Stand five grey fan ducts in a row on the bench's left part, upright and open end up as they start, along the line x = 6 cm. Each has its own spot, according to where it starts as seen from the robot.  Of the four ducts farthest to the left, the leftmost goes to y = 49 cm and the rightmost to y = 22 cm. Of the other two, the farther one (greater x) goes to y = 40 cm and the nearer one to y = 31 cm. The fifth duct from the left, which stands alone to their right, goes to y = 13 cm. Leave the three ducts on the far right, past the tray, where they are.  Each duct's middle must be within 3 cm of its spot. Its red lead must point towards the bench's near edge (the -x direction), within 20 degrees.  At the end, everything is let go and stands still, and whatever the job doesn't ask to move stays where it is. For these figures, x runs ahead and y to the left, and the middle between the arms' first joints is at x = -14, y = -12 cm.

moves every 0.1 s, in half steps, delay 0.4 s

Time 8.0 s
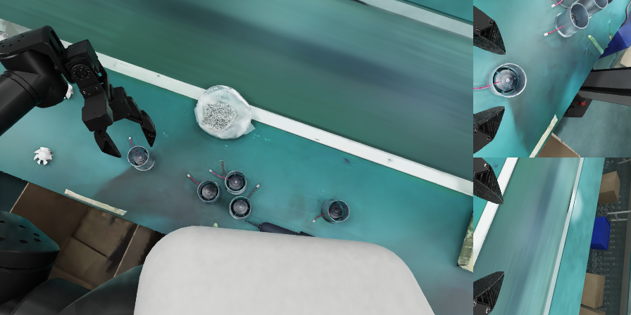C580 R635657262498556583600498504093e567654180 L441707287520581445406500465073e391621262

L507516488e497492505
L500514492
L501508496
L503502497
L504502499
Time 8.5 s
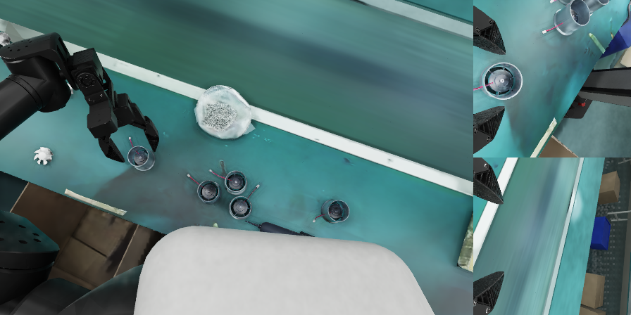C580 R635657262498556583600498504093e567654180 L442710285520581445406500465073e391621262

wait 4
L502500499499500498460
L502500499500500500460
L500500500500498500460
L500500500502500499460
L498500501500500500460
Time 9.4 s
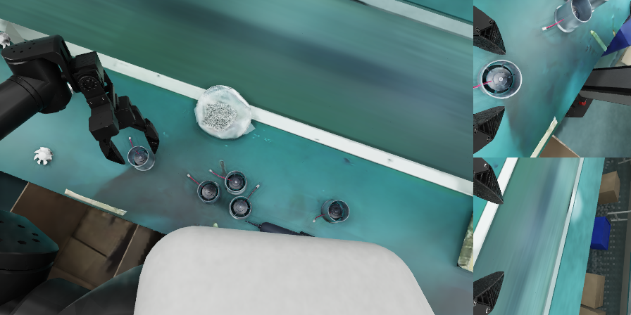C580 R635657262498556583600498504093e567654180 L442712284520581445406499466070e391621263

L498500501500500500460
L498480501
L498460501
L482428510501488502490
L469408514501476502490
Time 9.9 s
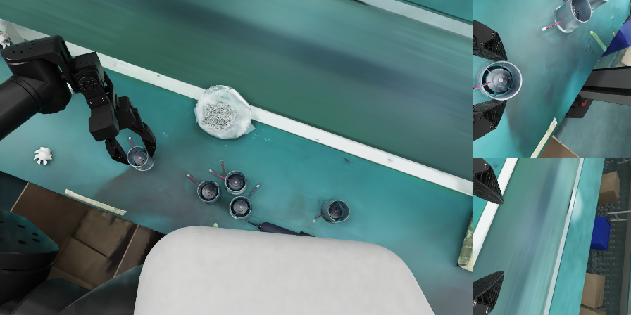C580 R635657262498556583600498504093e567654180 L442712284520581445406500465052e390620262

L438428525501456504490
L421458528501440504490
L404486527499434504490
L399498524497434505490
L397506518494432508490
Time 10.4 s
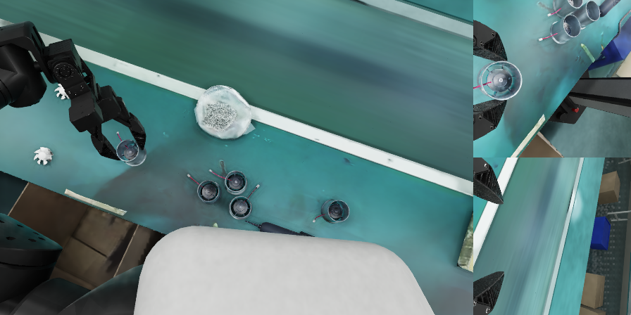C580 R635657262498556583600498504093e567654180 L439697286529580448412501452052e383606261

L399506518496432507490
L401506517497434505490
L401506517495434504490
L403506518495432504490
L406504520497432503490
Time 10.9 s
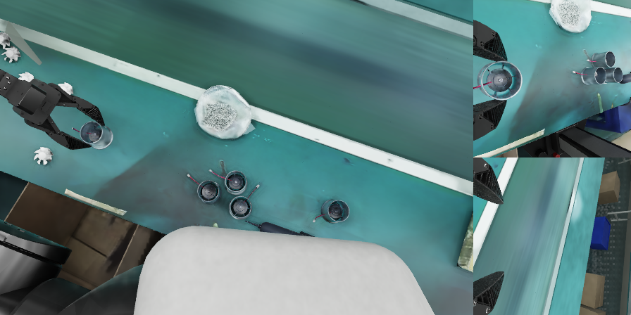C580 R635657262498556583600498504093e567654180 L419693296555580476458501409052e377578262

L407504517497432503490
L410506521499432502490
L413514518496434501490
L415522517496434501490
L430550517498444501490
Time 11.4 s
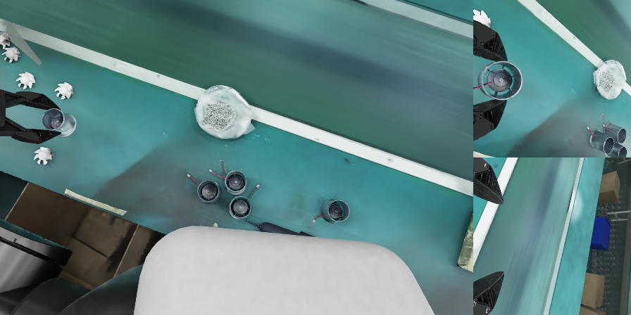C580 R635657262498556583600498504093e567654180 L397693305559580512520500402052e378572261

L447578512498454499490
L473574508499474498490
L493558504502492499490
L500534508
L502520506
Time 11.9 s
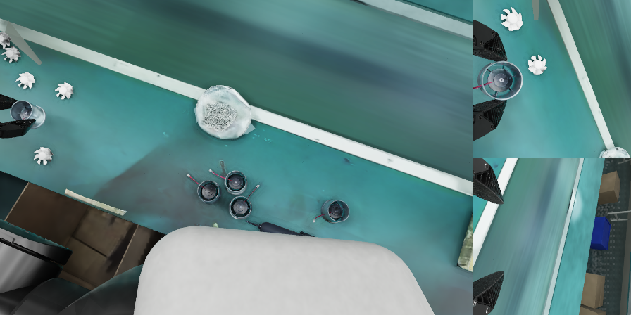C580 R635657262498556583600498504093e567654180 L375700311542581541570499429052e376574259

L500506506
L499500504
L501498504
L501498504
hold
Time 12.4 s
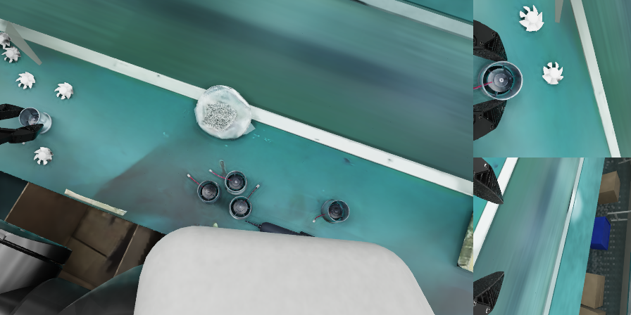C580 R635657262498556583600498504093e567654180 L373711311539581544576499435052e375585256

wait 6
L498500501500500500523
L498500501500500500523
L499486498500500500520
L499470496500500500509
L500442494
L503422491496502501500
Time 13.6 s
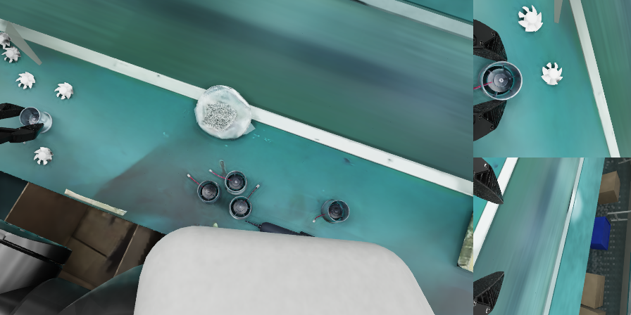C580 R635657262498556583600498504093e567654180 L373711312539581544576499435059e375584256

L546422480495516504500
L588432465492528509500
L617460459492536507500
L625478463492538509500
L630492461492538509500
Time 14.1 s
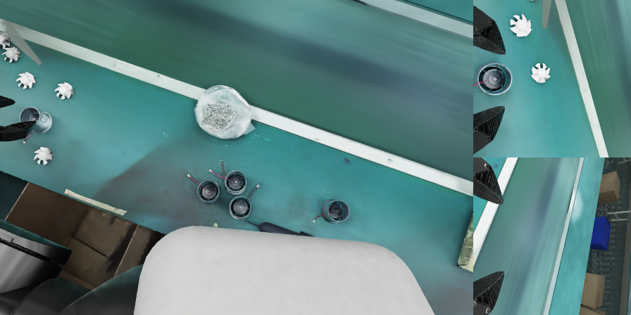C580 R635657262498556583600498504093e567654180 L376698312540581543574499433073e377572259

L633494464494540508500
L633496464494540508500
L635496462495540510500e545468539
L635496462497540509500e546474541
L635496457497542509500
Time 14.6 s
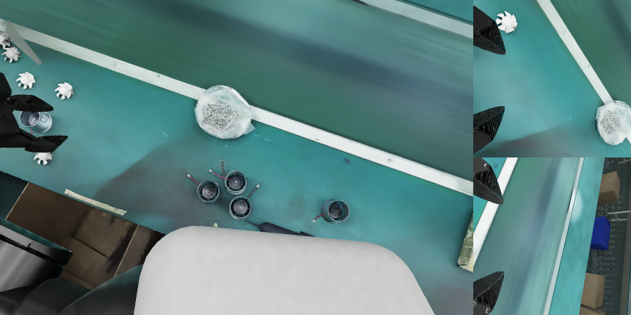C580 R635657262498556583600498504093e567654180 L405691302543587523548500412073e386554266

L636496459498542509500
L638496459498542509500
L638496459498542509500
L640496458499542511500e557524558
L639496456501542510500e576528565
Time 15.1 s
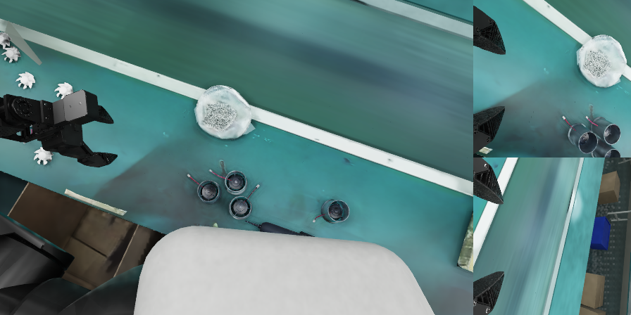C580 R635657262498556583600498504093e567654180 L437691292538592506515500401073e396548275

L644494457502544506500
L639506454502544508500
L637516455503542510500
L617540459502536508500e648552541
L600560466504530505500e622574530
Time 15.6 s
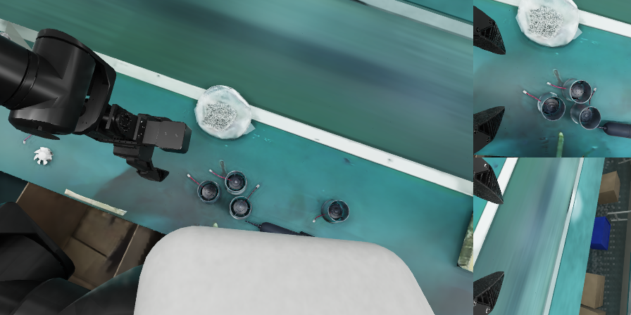C580 R635657262498556583600498504093e567654180 L469690283528596494479500402073e414551289

L557562475501514504500
L528552483
L503532495
L499512498e495516504
Le490508503
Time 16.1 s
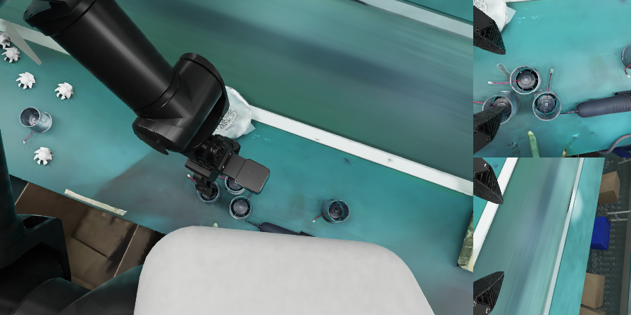C580 R635657262498556583600498504093e567654180 L498699274518598490451500413073e447560300

hold
hold
hold
hold
L504506499
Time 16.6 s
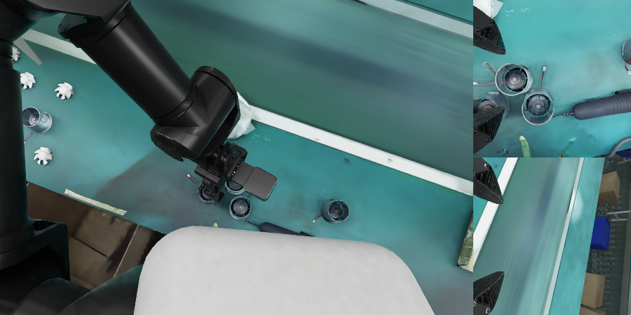C580 R635657262498556583600498504093e567654180 L500704272518598490450500413073e452567302

L507512496
L507516496
L507516496e495528504
L505516496e489530505
L507516496
L506518498
L506518498
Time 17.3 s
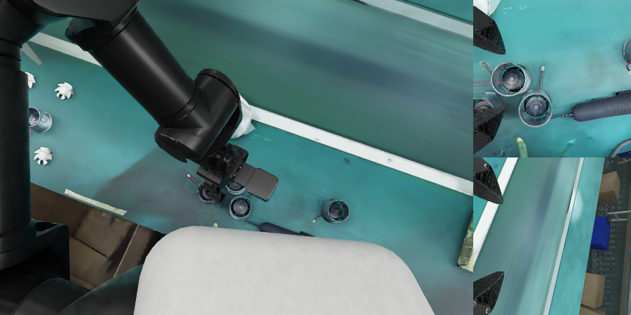C580 R635657262498556583600498504093e567654180 L500706272517598490450500413073e452570302

L505516496
L505516496e494524502
L504510499e490520503
L503504497
hold
